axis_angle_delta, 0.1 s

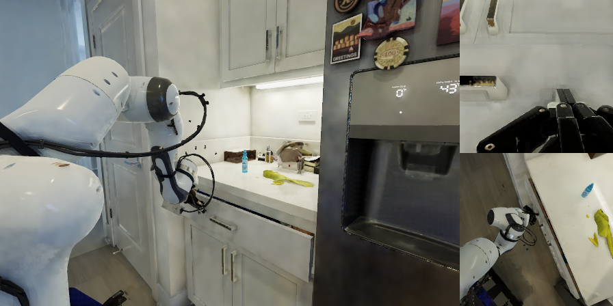R 738 188 -145, 61 -21 -76, 31 95 -1, 1. Camera -112 -374 293, 89 43 -16, 44 -90 0

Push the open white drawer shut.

position: 2.4 -1.0 -0.6; rotation: 0.41 0.12 -0.91 1.0; gripper: 0.1
